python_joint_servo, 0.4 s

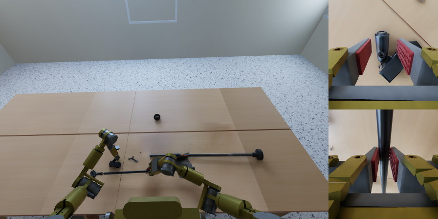R joints -60 112 -153 84 18 -86 -22, 431 102 80, 17 47 -87, -98 -3 -20, 16. L joints -133 -85 123 -78 -24 109 18, 563 370 53, 7 2 -100, -77 -64 -6, 39. Camera -71 -44 1213, 70 2 -71, -1 -100 -3
right.servo_j([-1.040, 1.959, -2.678, 1.475, 0.323, -1.508, -0.377])
right.gripper.move(0.016)
left.servo_j([-2.315, -1.480, 2.150, -1.362, -0.417, 1.904, 0.312])
left.gripper.move(0.039)

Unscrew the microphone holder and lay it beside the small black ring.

right.servo_j([-0.943, 1.834, -2.547, 1.668, 0.550, -1.656, -0.395])
right.gripper.move(0.000)
left.servo_j([-2.400, -1.522, 2.063, -1.491, -0.560, 2.104, 0.285])
left.gripper.move(0.045)
